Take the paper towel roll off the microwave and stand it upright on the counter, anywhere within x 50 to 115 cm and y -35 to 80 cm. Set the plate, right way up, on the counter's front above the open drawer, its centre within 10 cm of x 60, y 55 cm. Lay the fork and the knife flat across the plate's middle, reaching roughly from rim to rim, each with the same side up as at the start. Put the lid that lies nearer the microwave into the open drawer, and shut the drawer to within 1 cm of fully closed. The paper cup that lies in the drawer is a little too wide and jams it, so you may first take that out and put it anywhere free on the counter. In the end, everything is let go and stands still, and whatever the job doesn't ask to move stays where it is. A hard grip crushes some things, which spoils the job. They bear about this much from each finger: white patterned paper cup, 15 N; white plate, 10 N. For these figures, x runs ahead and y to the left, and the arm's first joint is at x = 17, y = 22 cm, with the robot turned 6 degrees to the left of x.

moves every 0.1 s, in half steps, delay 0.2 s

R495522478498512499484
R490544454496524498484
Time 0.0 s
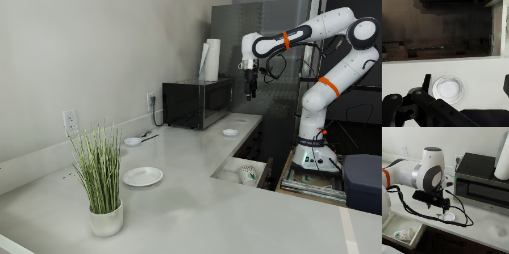C516 R585556578510600501451505413088e682471519

R479580416493544497488
R471608390491558496500
R468626373491568496500
R468632369491572496500
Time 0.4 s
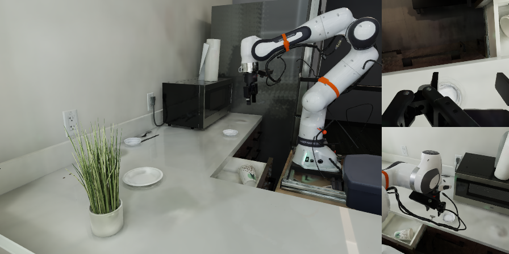C516 R584562571511599497440504420073e680471519

R468632369491574496500
R469630370491576496500
R469630370489576495500
R469630370489576495500
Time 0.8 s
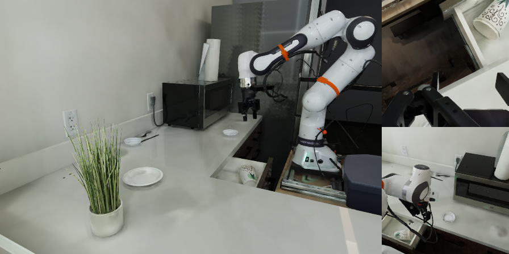C516 R579581551511599487416503445073e675469520

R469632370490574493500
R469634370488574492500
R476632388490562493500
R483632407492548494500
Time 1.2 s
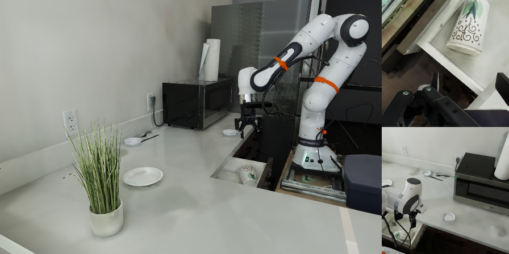C516 R574599532506597479402502480073e664466523

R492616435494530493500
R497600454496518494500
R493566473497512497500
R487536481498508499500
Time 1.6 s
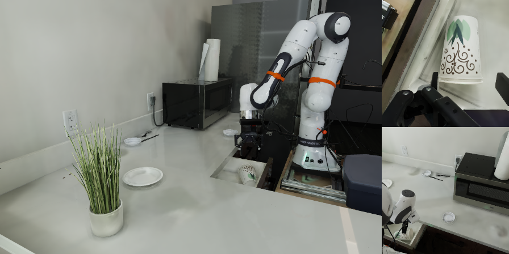C516 R572617519503597474400504501073e646464529

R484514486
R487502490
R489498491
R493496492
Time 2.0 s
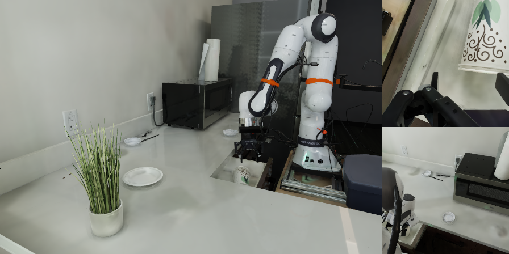C516 R572623517505596474400506505073e635466532

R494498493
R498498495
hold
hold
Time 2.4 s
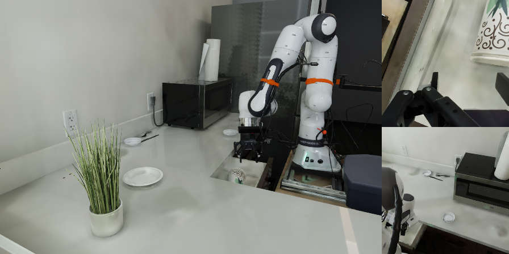C516 R571623516504596473400505506073e634466532

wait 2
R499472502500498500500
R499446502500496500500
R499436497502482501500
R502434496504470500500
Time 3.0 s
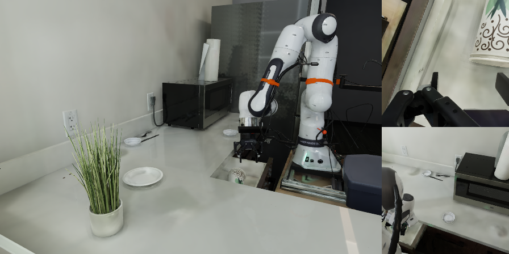C516 R571622516503596473400505505073e636465532

R503454497510452498500
R504474495512436497500
R504494491512426497500
R502504490512420497500
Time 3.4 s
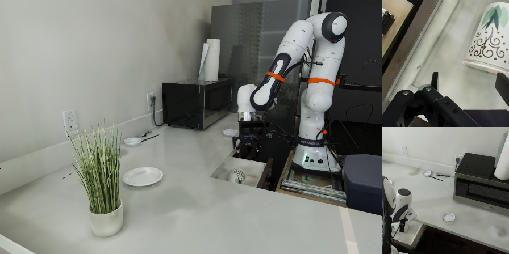C516 R569615514505597476401502489073e643464529

R499510488513416495500
R496514489513414495500
R494514489511414494500
R494514489512414492500
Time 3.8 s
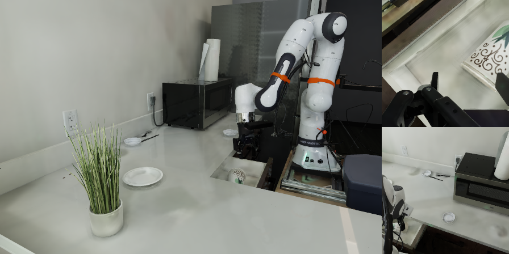C516 R568615511510599487413502451073e642465529

R493514490514414493500
R493514490514414493500
R493514492515414496500
R493512492515416496500
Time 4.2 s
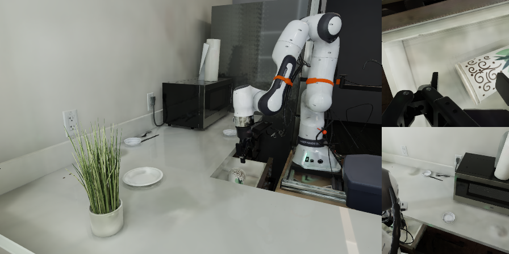C516 R567616508513599498441506419073e636465530

R490512493515416496500
R487512494517414497500
R487512494517414497500
R486512496517414497500
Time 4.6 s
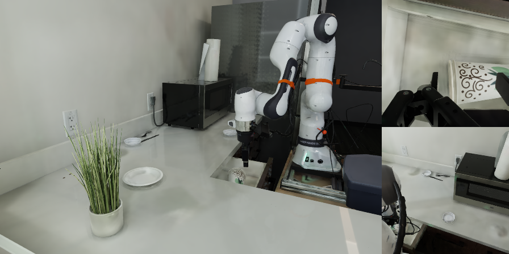C516 R565618505510599509480511403073e632466530

R485510495519414498500
R484510497518414499500
R482510496518414499500
R480510495517416501500
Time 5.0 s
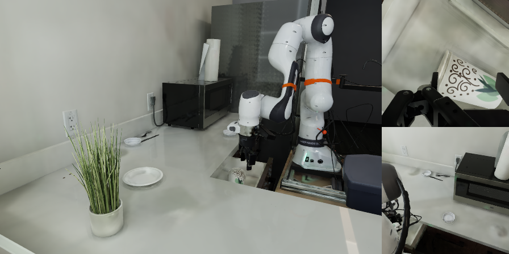C516 R564620502503598519523518404073e628467530

R478510494517414501500
R477512492516414503500
R476512491514414502500
R476512491514414502500
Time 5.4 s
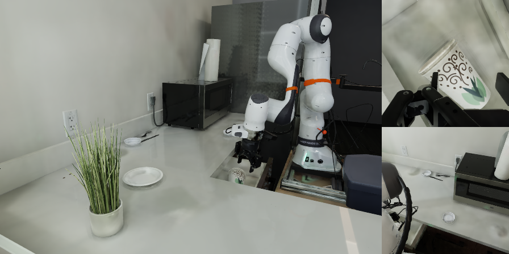C516 R562621499493596525560525424073e626468530

R477510492512422503500
R477510494512428503500
R478508499510442502500
R481508502508452502500
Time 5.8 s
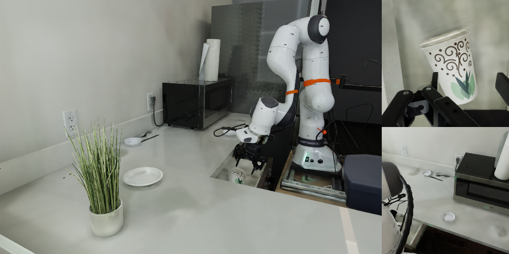C516 R560622496481595525585529457073e623469530

R484504506505470502500
R485502509505482502500
R486502511504490502500
R486500511503492503500
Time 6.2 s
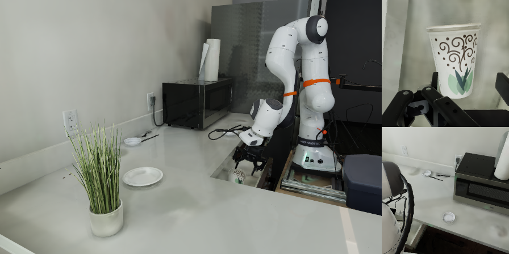C516 R560623495475594523592530476073e622470530

R485500513503494503500
R485500513503496503500
R489500510
R493500506
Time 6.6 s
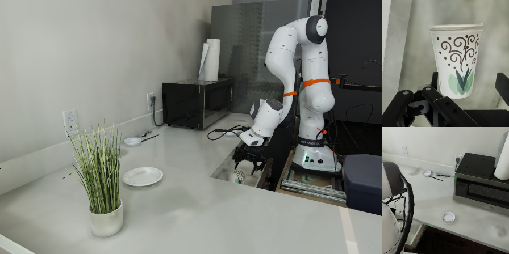C516 R559623495474594524593531480073e622470530

hold
hold
hold
hold
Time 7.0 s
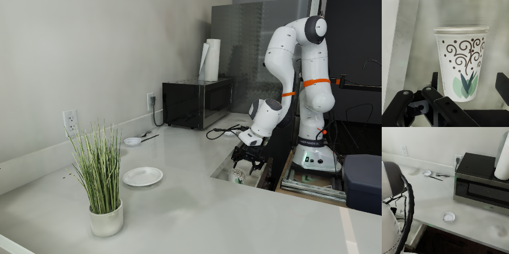C516 R558623496473593524593531481073e621470530

hold
hold
hold
R499506502
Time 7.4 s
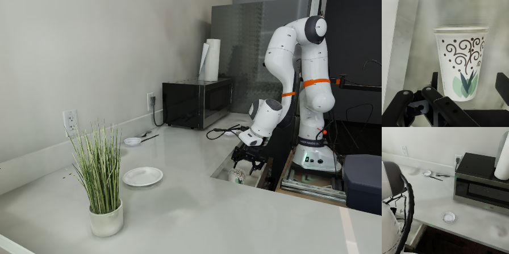C516 R558623496473593524593532480073e621470530

R497512503
R497514503
R495518502
R495520502
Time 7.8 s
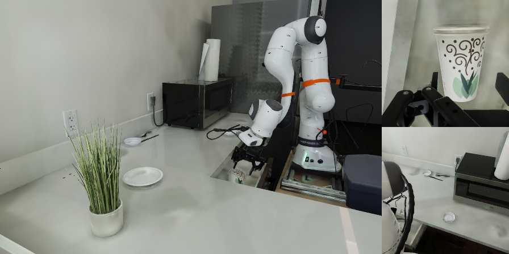C516 R558624496473593524593532480073e621470530

R495518502
R495520502
R492518503
R492518503
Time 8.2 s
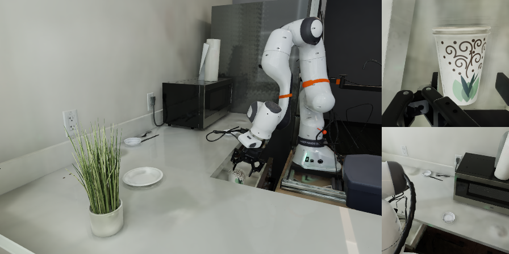C516 R557626497473593524593532480073e617472531

R492518503
R493518506
R493516506
R493518506
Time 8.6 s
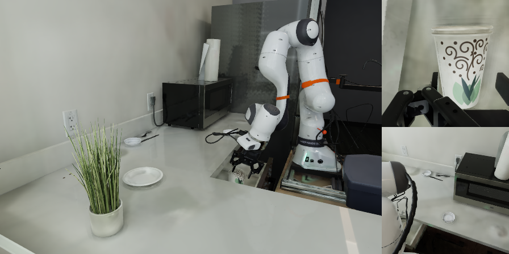C516 R556629497473594523593531480073e614473532

R491518505
R493516506
R492518507
R492518507
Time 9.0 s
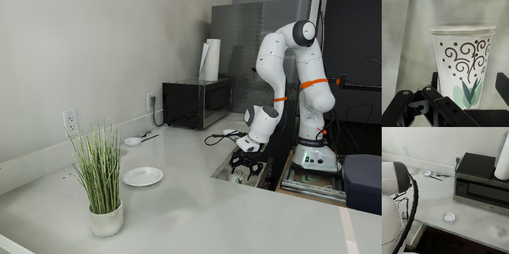C516 R556631497473594523593531480073e611475532

R492516507
R490516507
R490518508
R490514508
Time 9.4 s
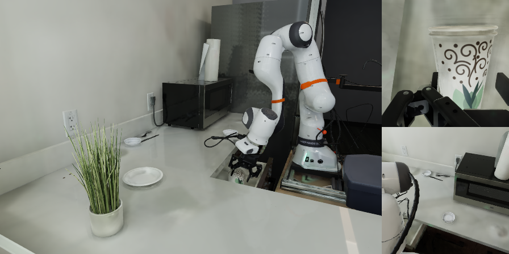C516 R555634498474594522593531480073e608476533

R491516509
R491516509
R492512507
R491514509
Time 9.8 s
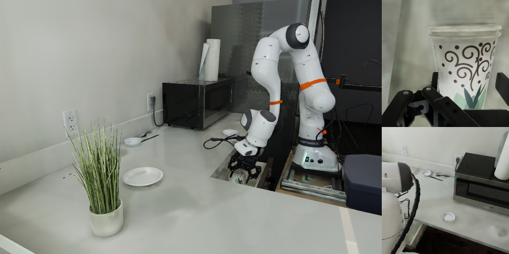C516 R555636498474594522593531480073e606478533

R491514509
R491512509
R491514509
R494516508
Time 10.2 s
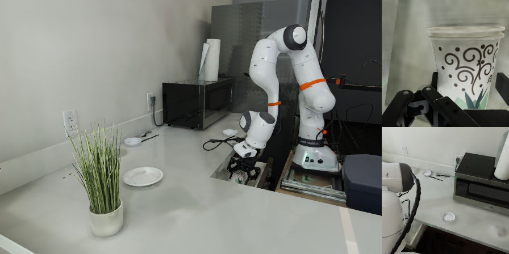C516 R554638499474594522593531480073e604479533

R494514508
R494514508
R491516509
R494514508
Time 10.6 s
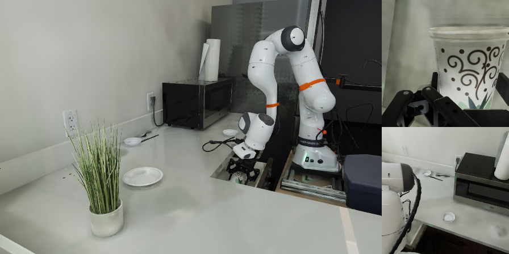C516 R553640499474594522593531480073e602481534

R500500500500500500500
hold
hold
hold
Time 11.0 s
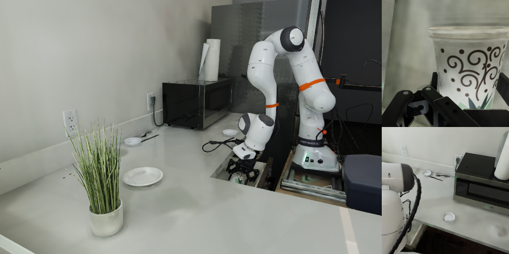C516 R553640499473594522593531480073e602481534

R508458493
R516416483
R517416486
R515428500
R515452516
R517474521
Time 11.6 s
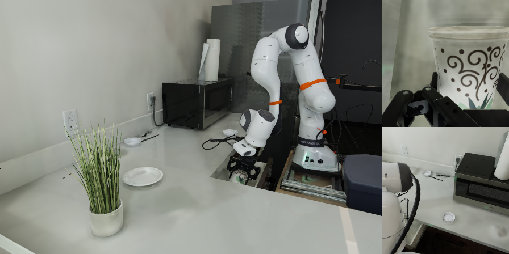C516 R553634495474594521593531479073e606478533

R517486516
R516490514
R510490511
R506490507
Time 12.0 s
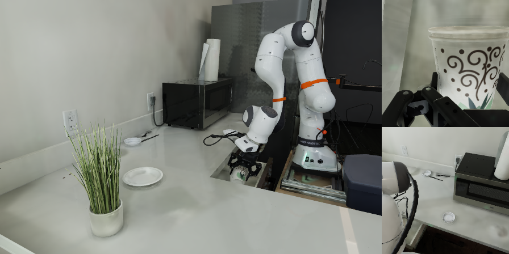C516 R555631496473594522593531479073e611475532

R501492503
R501494498
hold
hold
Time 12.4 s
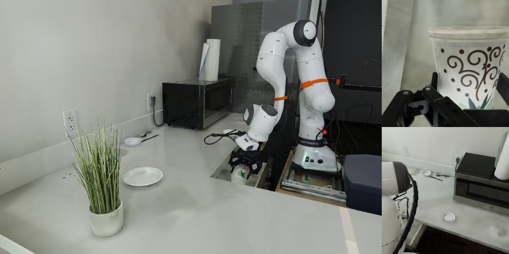C516 R555630497474594522593531480073e613474532

hold
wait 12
R498470499
R498438499
R497382501
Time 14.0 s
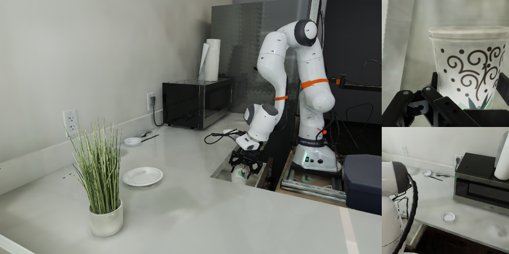C516 R556629497474594522593531480073e614473532

R498334505502496505500
R504308530505500509500e769442451
R510296551508504512500e784460465
R522326600510518511500e759480482
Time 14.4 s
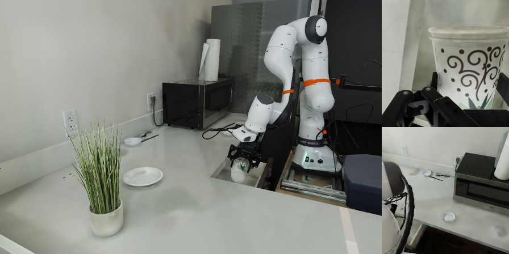C516 R554618494479596519594525477073e626469530

R534360638510530511500
R542418673509544509500
R546462693507552503500
R546490697504556500500
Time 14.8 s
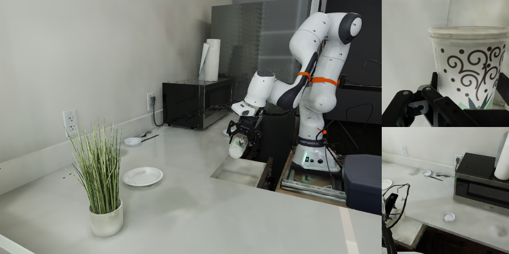C516 R554592509477594524588531465073e657465527

R542500697503560497500
R539500694503562499500
R538498691503562499500
R536498690504562500500
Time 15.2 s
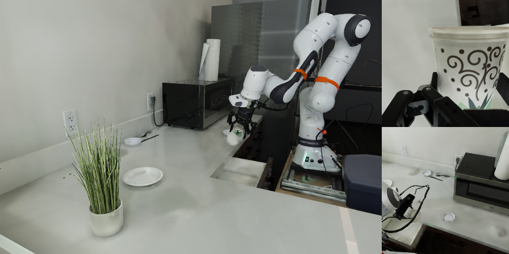C516 R558592538485594529575530441073e665465526

R535496692507562499500
R535498692508562497500
R532500690506562496500
R525502690504562495500
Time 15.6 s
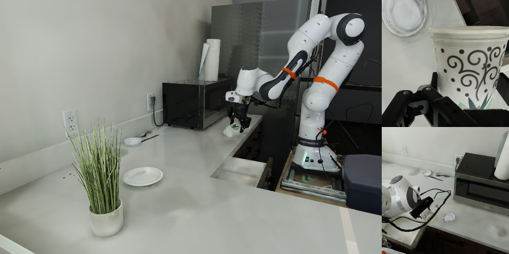C516 R562592562493595532556530423073e663465526

R521502690503562493500
R518506691503562493500
R516506692503564493500
R516510692502564492500
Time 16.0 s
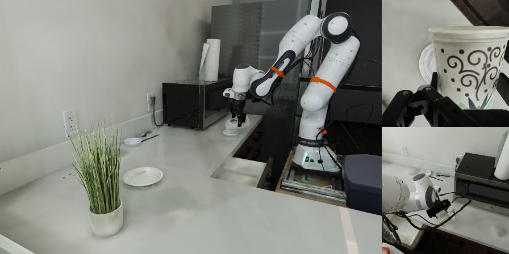C516 R568591593503595532525531408073e654464531

R515510694502564490500
R514514682502558490500
R510518670502554490500
R506540626502540490500
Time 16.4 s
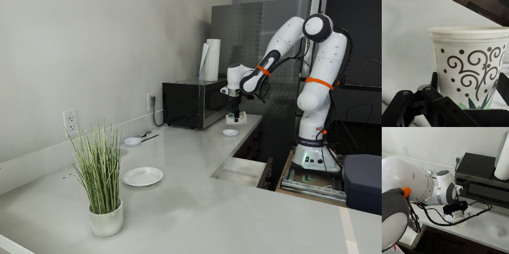C516 R571591617512595529499530404073e644464541

R503558589504528491500
R502564549504516491500
R501562527503508493500
R499540517504504495500
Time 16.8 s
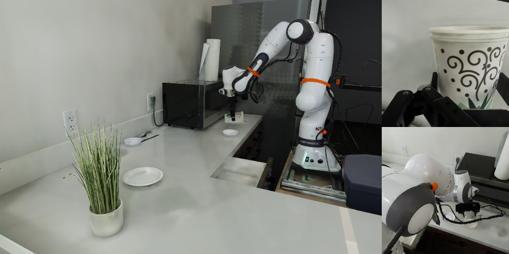C516 R572596635519595525481529406073e634467554

R500520515506502496500
R500504515506502496500
R500498515508500497500
R500498515506500496500
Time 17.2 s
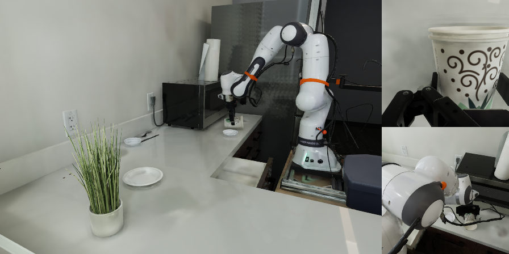C516 R572603636521595524479528406073e630470559

R501500512506500496500
R502500510
R502502505
hold
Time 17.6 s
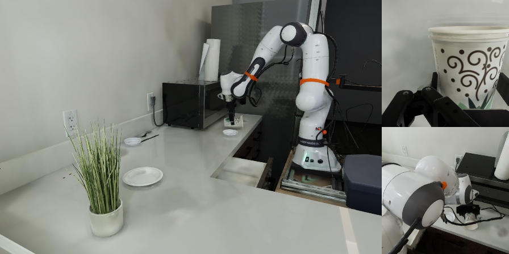C516 R572602637521594526480530407073e630470559

hold
hold
hold
hold
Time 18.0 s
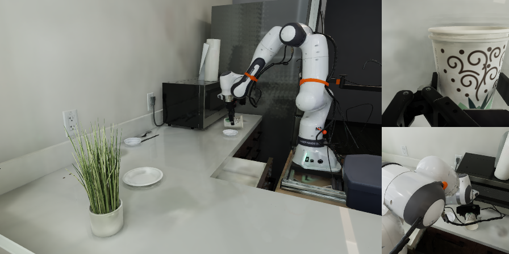C516 R572603637522594527480531407073e630470559

hold
R503498499500500500514
R503498499500500500514
R503498499500500500511
hold
